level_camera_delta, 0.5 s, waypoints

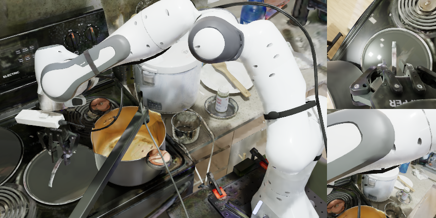R -319 861 708, 1 90 -43, -94 16 31, 40. Camera 928, 0 68 74, 100 1 0

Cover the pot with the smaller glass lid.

R497504501503498501460
